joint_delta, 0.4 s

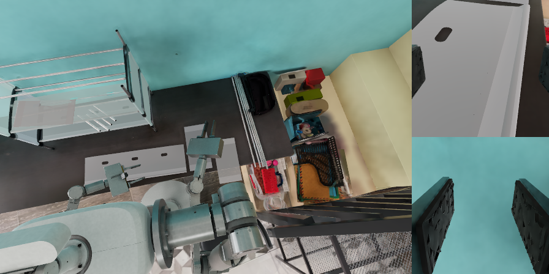R joints 69 -107 -86 -109 92 -14 46, 400 -405 309, 91 -39 -14, 28 83 -49, 36. L joints -65 -100 112 -108 -47 62 80, 269 27 83, 20 -89 -40, -98 -21 -1, 70. Camera 70 -319 1260, 27 -5 -96, -20 -98 0

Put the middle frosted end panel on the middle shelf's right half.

R478484458480559421520501 L499499500501498500498499
